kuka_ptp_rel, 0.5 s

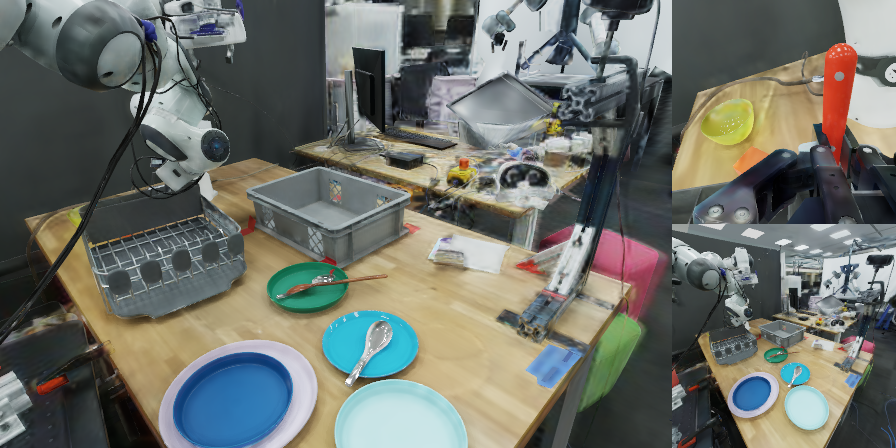R joints 12 55 40 -92 80 149 58, 479 635 210, -11 93 -34, 96 1 -28, 14. Camera 238 -531 540, 50 75 -43, 81 -58 -5

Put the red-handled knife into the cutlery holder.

PTP_REL {A1 0.26, A2 -0.08, A3 -0.31, A4 0.08, A5 -0.31, A6 -0.09, A7 0.58}
GRIP(0.0)
